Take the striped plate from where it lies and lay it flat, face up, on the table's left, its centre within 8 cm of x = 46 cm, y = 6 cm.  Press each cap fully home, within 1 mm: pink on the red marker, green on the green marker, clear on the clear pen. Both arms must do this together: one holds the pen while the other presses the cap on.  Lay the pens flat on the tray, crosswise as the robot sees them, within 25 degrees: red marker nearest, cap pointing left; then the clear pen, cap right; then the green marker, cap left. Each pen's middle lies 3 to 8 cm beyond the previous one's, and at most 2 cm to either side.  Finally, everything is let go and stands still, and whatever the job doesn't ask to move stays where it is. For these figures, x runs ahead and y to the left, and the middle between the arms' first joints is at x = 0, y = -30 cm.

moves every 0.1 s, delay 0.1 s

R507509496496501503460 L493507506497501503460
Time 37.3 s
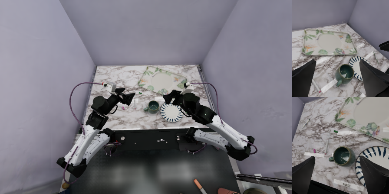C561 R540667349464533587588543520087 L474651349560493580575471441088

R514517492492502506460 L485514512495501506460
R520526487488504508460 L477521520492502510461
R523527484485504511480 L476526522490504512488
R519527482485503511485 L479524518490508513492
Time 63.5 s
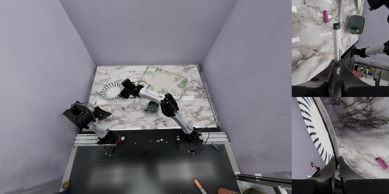C561 R443721379442572539558570459006 L431718334575533557533406511011

R475484527518507514494 L510479489502494490490
R478482526519507515494 L507481497502497494490
R478480527520507517494 L505482499502497495490
R482493524518507515494 L505483500501497495490
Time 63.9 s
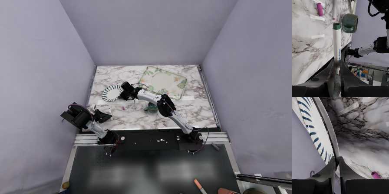C561 R441728379441571539558570459006 L432717332575528559528404510011

R484499523517506513494 L504484500500497495490
R486498522516506512495 L504485500500497495490
R489501520514506508494 L503488500500497497490
R493502517512507506494 L502491500
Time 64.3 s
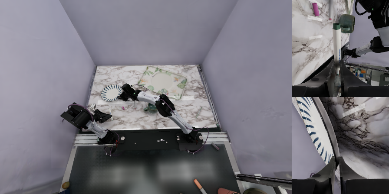C561 R438733381436564542552576463006 L433714332575525561524403510011

R495504516511507504494 L502495500
R497504515510507503494 L501498500
R499506514509506502494
R500508513509506501494
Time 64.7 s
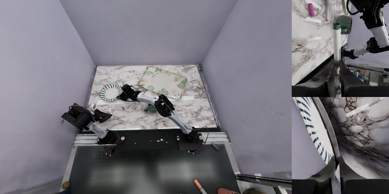C561 R437734382435562543551578464006 L433712332575524562524403510011

R500510512508506500494
R501510512508507499494
R502511512507507499494
R503513511507507498494
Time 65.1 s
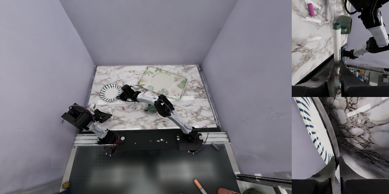C561 R436734383434561544549579465006 L433712332575524562524403510011

R503512511507507498494
R503512511507507498494
R503512510506506498494
R504511510506506497494
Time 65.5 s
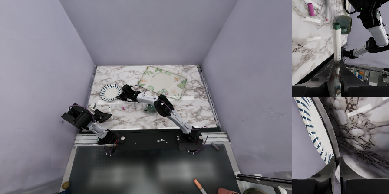C561 R436735383434560544549580465006 L433712332575524562523403510011

R504511510506507497494
R504511510506507497494
R504511510506507497494
R505510509505506497494
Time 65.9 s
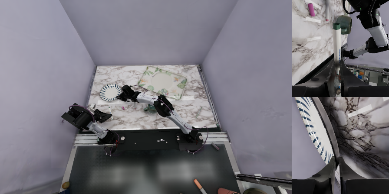C561 R435735383433559546548581466006 L433712332575525562523403510011

R507508509504506497494
R508507508503505497494
R508506508502505497494
R508505508501504497494
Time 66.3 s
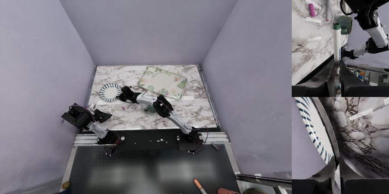C561 R434736383434557549548582468006 L433712332574525562524403510011

R508504506500503497494
R506504503499502497494
R506504503499502497494
R506504503499502497494
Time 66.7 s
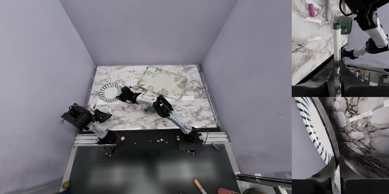C561 R434736383435557550548582468006 L433712332574525562524403510011

R506504503
R505503502
R505503501
R504503501
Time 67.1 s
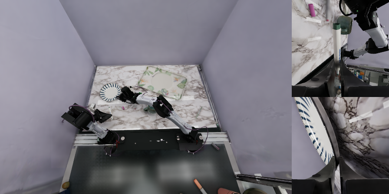C561 R435737384436557551548582468006 L433712332574525562524403510011

R504503501
R504503501
R504503500
R504503500
R504503501
R503502501
R503502501
R503501501
R502501500
R502502500
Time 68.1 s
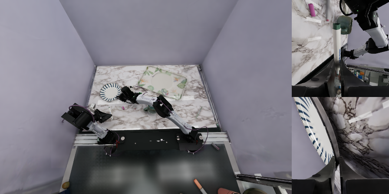C561 R435737384436558551548581467006 L433712332575525562524403510011

hold
hold
hold
R500501499500499500516
R500501499500499500516
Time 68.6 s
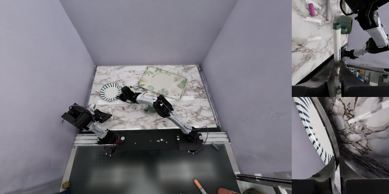C561 R435737384437558551548581467007 L433712332575525562524403510011

R500501499500499500515
R497501497
R494503493501497500500
R492503490501496501500
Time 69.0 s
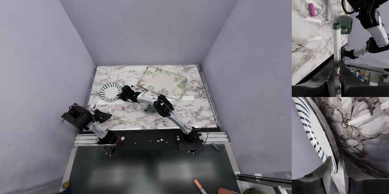C561 R437736387439559552548580465021 L433712332575525562524403510011

R492502491501496501500
R491501492502496501517
R491500492502496501517
R495498492501496500513
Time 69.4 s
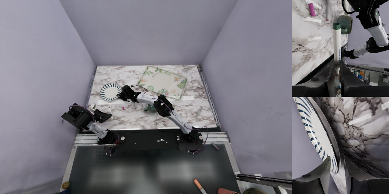C561 R437735387438558553547581465030 L433712332575525562524403510011

R500499490500497499500
R506497486499497498500
R511494481498496497500
R515489477498496497500
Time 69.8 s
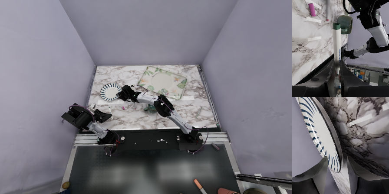C561 R438735387439559553548581466037 L433712332575525562524403510011

R515483475498496498500
R511472479501493498500
R506460483504489499500
R503454489508483498500
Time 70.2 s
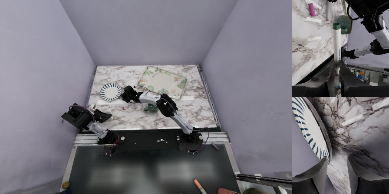C561 R446735382444566550555575464037 L433712332575525562524403510011

R503449493511479499500
R503446495513474500500
R505443499515473501500
R505443501516471503500
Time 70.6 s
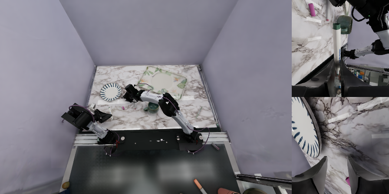C561 R454734380448573543573565478037 L433712332575525562524403510011

R503444500517470503500
R502447499517469503500
R502451499517469503500
R502454500517469503500
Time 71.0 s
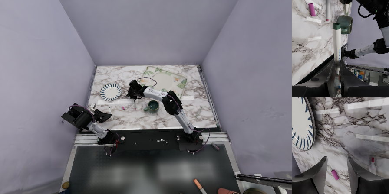C561 R461732382447576538581558497037 L433712332575525562524403510011

R502453502518469504500
R501452503518469504500
R501451506519469505500
R500450506519469505500
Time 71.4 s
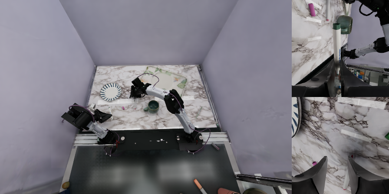C561 R471733382449581529586546524037 L433712332575525562524403510011

R499449508519469505500
R498447509519469506500
R496445512520469507500
R496445513521470507500
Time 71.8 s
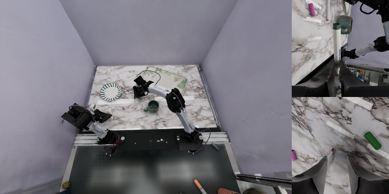C561 R480734383452585521581534548037 L433712332575525562524403510011

R496447514521470507500
R496447514521470507500
R495448516521470507500
R496449517521470507500
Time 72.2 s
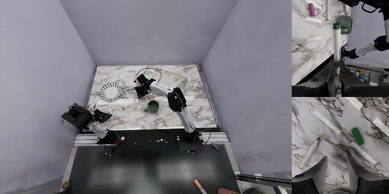C561 R487734384455588517571524566037 L433712332575525562524403510011

R496450517521470507500
R495452517520471507500
R493453518520473507500
R486454517518477510500
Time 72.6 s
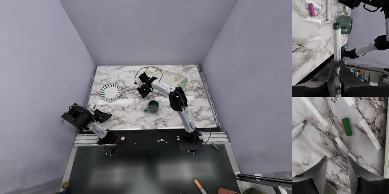C561 R496734385460591513554512583038 L433712332575525562524403510011

R482457518516482512500
R478460518514487514500
R476462519513490515500
R476463519513492515500
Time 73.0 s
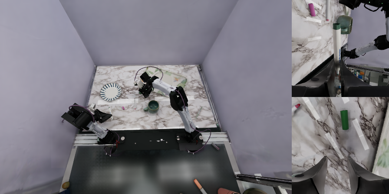C561 R500734387462592511540506592038 L433712332575525562524403510011

R475465518512493515500
R475468518511493515500
R475469517511494515500
R474469516510495515500
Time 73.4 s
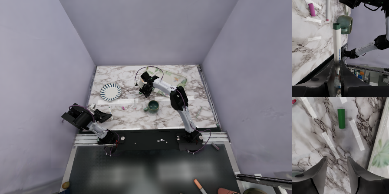C561 R501734388462592511536504593038 L433712332575525562524403510011

R473469515510496515500
R472469513509497515500
R472469513509497515500
R472469513509497516500
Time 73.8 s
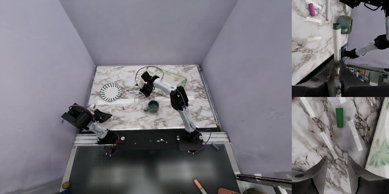C561 R501734389463592511534503594038 L433712332575525562524403510011

R472469513509498516500
R472470513508498515500
R476473512508498514500
R481481510506499510500
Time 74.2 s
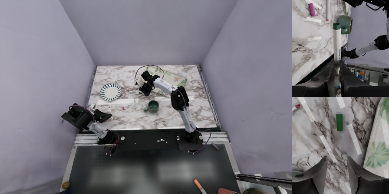C561 R499730390457589513533502594038 L433712332575525562524403510011

R487490509504500507500
R492498506502500504500
R496502504
R498503503
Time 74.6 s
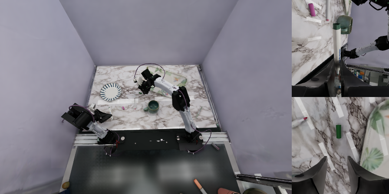C561 R495725392450585516532500595038 L433712332575525562524403510011

R500504501
R501505501
R502505500
R502505500
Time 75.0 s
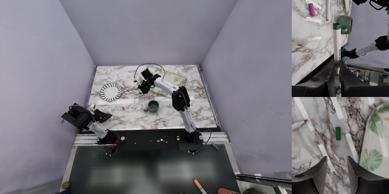C561 R494725392449584517532500595038 L433712332575525562524403510011

R501505500
R501505500
R501505500
R501504500
R501504500
R496512502
R492520504500500499500
R489526505
R486526506
R484520505
R483513505503499501500
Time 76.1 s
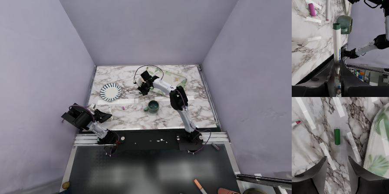C561 R494733393451586515533502595038 L433712332575525562524403510011

R483507505503499501500
R485505505503499501485
R487505505503499500485
R490505503502499500489
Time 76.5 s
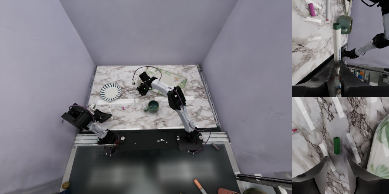C561 R491737394450585516532501595029 L433712332575525562524403510011

R490507501
R490507501
R490509500
R491508500
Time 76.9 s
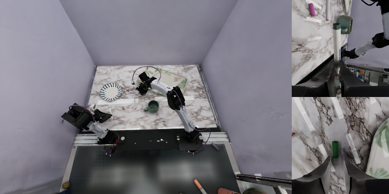C561 R489737395450585517532500595023 L433712332575525562524403510011

R493508498
R495508498
R496508497
R496508497
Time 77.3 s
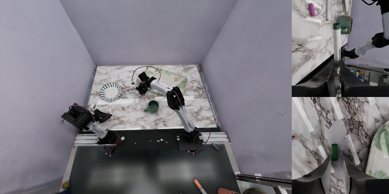C561 R488737396449584517532500595023 L433712332575525562524403510011

R496509497
R496508497
R498508497
R500508496
R502508496
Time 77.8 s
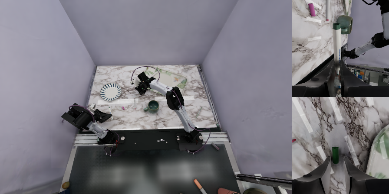C561 R487737396449584518531499595023 L433712332575525562524403510011

R502508496
R502508496
R502508496
R502508496
R502508496
R502507496
R502507496
R502507496498499498477
R502507496498499498477
R503507497498499498486
